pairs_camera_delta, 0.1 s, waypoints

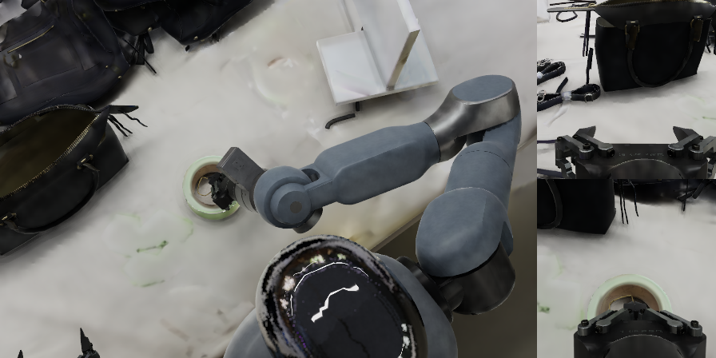R -107 1 1460, -45 -9 89, 59 -78 22, 1. L -366 270 1320, -28 -59 76, 94 -34 8, 103. Camera 1455, 0 -27 -96

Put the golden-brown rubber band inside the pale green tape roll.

R: position x=+0 y=+3 z=+16 rotation rx=+0.8 ry=-0.4 rz=+0.8 grip=-1
